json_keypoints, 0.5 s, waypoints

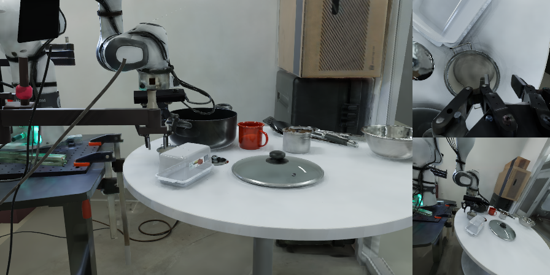R 330 -28 53, 1 -1 -100, -100 -4 -1, 38. Camera 341 -1095 346, 12 96 -25, 99 -13 0
{"arm": {"points": [329.5, -27.1, 173.3, 359.1, -26.6, 53.5, 301.3, -29.1, 53.1]}}

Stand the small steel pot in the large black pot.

{"arm": {"points": [335.4, -24.7, 149.7, 363.5, -24.4, 29.6, 306.1, -25.9, 29.9]}}
